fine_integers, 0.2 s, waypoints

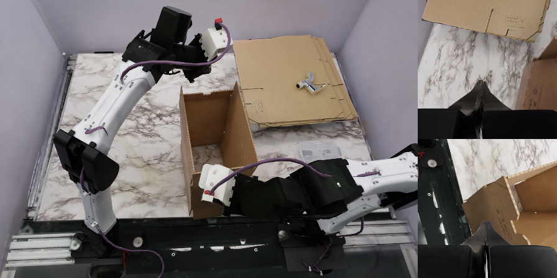R 35 -5 321, 42 72 -55, 90 -26 34, 0. L 387 1 320, 41 -73 -55, -91 -33 -25, 0. Camera -193 53 933, 50 -6 -86, -5 -100 4
3468,-507,32129,-18839,-16977,-13049,0,38680,128,31985,19371,-15621,12534,0

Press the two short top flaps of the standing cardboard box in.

3295,-128,32232,-18689,-16982,-13129,0,38090,-388,32858,18928,-15868,12637,0
